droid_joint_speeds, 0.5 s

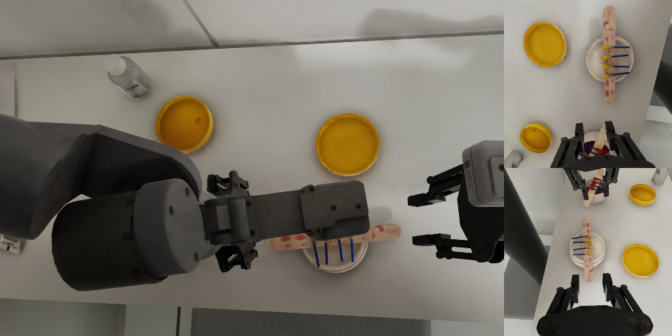R joints 6 87 -41 -105 42 -21 58, 246 -215 94, -7 84 -54, 100 10 2, 30. L joints -101 6 109 -116 -140 54 52, 245 -46 92, 17 -7 -98, -98 -14 -16, 29. Camera 154 -199 715, 22 23 -95, 4 -97 -23

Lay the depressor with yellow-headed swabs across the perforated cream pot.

done
